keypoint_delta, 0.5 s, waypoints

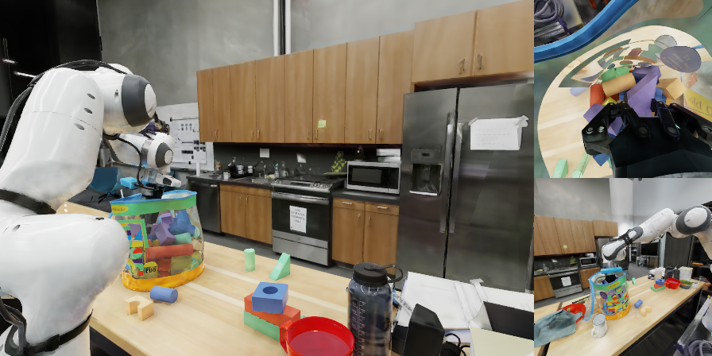R -440 316 1025, -22 96 -17, -61 0 79, 47. Camera 490, 0 14 99, 100 3 0

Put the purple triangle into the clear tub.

R501501499515499481485499517
